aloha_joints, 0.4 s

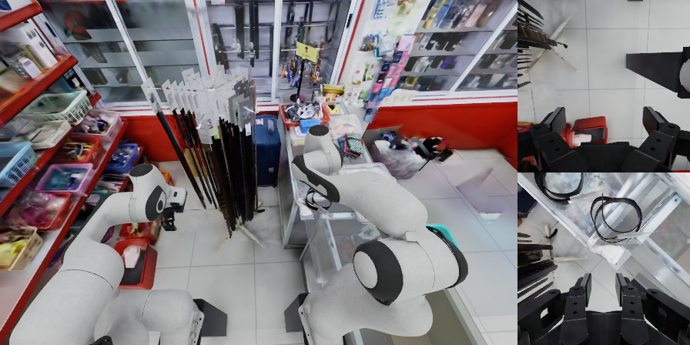R joints 40 -14 -36 -128 -17 121 16, 510 -308 330, 11 -10 -99, -74 -67 -1, 29. L joints 0 -40 1 -153 -1 112 46, 329 305 314, -3 -1 -100, -100 1 3, 85. Camera -82 -41 1125, 62 -2 -78, -5 -100 -1
[0.000, -0.693, 0.009, -2.665, -0.009, 1.947, 0.801, 1.00, 0.702, -0.251, -0.628, -2.239, -0.304, 2.114, 0.280, 0.34]

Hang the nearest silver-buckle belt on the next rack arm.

[0.000, -0.693, 0.009, -2.665, -0.009, 1.947, 0.801, 1.00, 0.633, -0.182, -0.643, -2.281, -0.263, 2.193, 0.587, 0.34]
